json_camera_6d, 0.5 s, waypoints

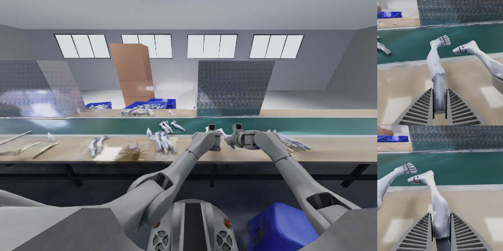R 294 108 864, 1 13 99, 100 2 -1, 34. L 152 112 851, 12 13 98, 99 7 -13, 22. Base. Camera 583, 0 -89 -46
{"right": {"position": [0.294, 0.108, 0.864], "rotation": [0.017, -0.991, 0.133, 1.000, 0.015, -0.013], "gripper": 0.034}, "left": {"position": [0.152, 0.112, 0.851], "rotation": [0.089, -0.988, 0.124, 0.989, 0.072, -0.132], "gripper": 0.022}, "base": [0.000, 0.000, 0.000]}

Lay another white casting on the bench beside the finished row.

{"right": {"position": [0.322, 0.143, 0.871], "rotation": [0.033, -0.987, 0.160, 0.999, 0.026, -0.045], "gripper": 0.000}, "left": {"position": [0.184, 0.154, 0.857], "rotation": [0.089, -0.988, 0.124, 0.989, 0.072, -0.132], "gripper": 0.000}, "base": [0.000, 0.000, 0.000]}
